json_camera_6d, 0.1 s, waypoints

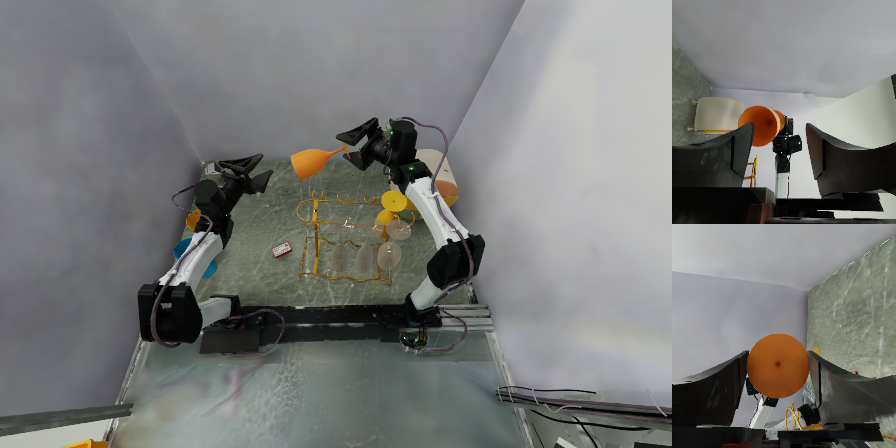R 29 -240 809, -69 -52 51, 28 46 84, 75. L -221 -177 793, 42 -83 37, -18 -48 -86, 67. Camera 961, 4 -52 -85
{"right": {"position": [0.029, -0.240, 0.809], "rotation": [0.670, -0.721, 0.175, 0.277, 0.462, 0.842], "gripper": 0.075}, "left": {"position": [-0.221, -0.177, 0.793], "rotation": [-0.891, -0.288, 0.352, -0.184, -0.478, -0.859], "gripper": 0.067}}

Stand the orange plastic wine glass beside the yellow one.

{"right": {"position": [0.021, -0.247, 0.812], "rotation": [0.697, -0.684, 0.213, 0.207, 0.477, 0.854], "gripper": 0.060}, "left": {"position": [-0.221, -0.177, 0.792], "rotation": [-0.892, -0.298, 0.341, -0.170, -0.477, -0.862], "gripper": 0.069}}
